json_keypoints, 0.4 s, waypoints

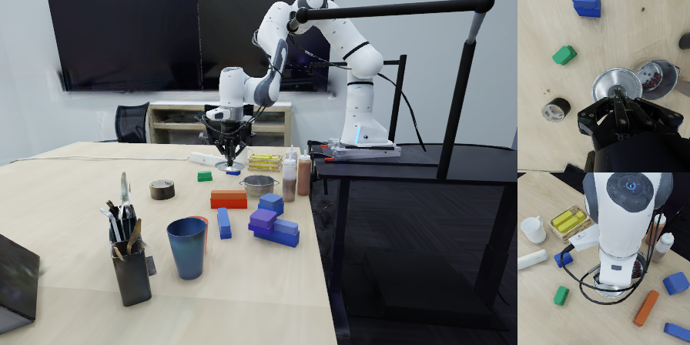R 523 296 120, 5 -1 -100, -98 20 -5, 4. Camera 282 1336 430, 12 -94 -31, -99 -12 0
{"arm": {"points": [516.4, 296.9, 239.4, 534.2, 293.2, 120.2, 511.1, 298.0, 118.9]}}

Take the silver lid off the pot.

{"arm": {"points": [576.6, 303.8, 180.4, 586.1, 302.4, 60.4, 566.5, 306.2, 60.5]}}
